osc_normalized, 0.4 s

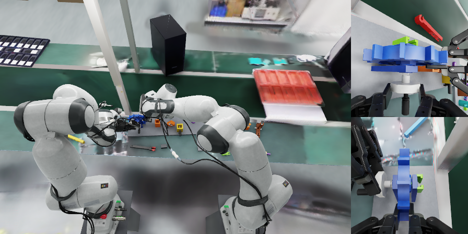R 520 205 104, -2 49 -87, 100 7 2, 17. L 463 254 88, 36 -66 -67, 4 -70 71, 46. Camera -132 6 1185, 53 0 -85, 4 -100 2

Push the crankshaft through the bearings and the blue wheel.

[0.003, -0.044, 0.065, 0.000, 0.000, 0.000, 0.13, 0.015, 0.007, 0.004, 0.000, 0.000, 0.000, 0.85]
